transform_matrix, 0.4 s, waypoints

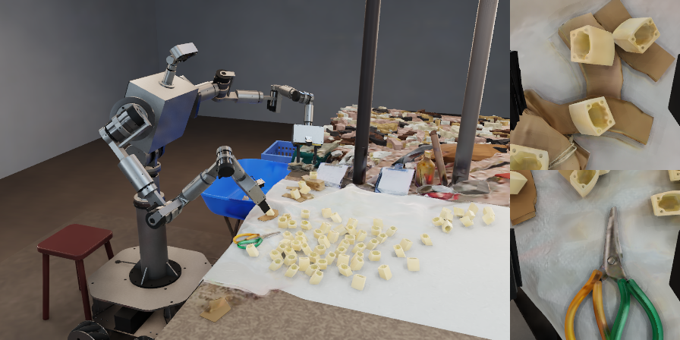R 448 -202 160, 21 57 -79, 77 -60 -22, 69. L 490 325 157, 10 -45 -89, -90 -41 11, 67. Camera 967 -1676 858, -32 88 -34, 94 34 0
right matrix: 0.602 0.769 0.213 0.448 0.563 -0.598 0.570 -0.202 0.566 -0.223 -0.794 0.160; gripper: 0.069
left matrix: 0.416 -0.904 0.099 0.490 -0.791 -0.414 -0.450 0.325 0.447 0.109 -0.888 0.157; gripper: 0.067

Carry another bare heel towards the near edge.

right matrix: 0.608 0.762 0.223 0.449 0.517 -0.594 0.617 -0.216 0.602 -0.260 -0.755 0.180
left matrix: 0.388 -0.906 0.171 0.483 -0.827 -0.424 -0.369 0.319 0.407 0.002 -0.914 0.179; gripper: 0.072
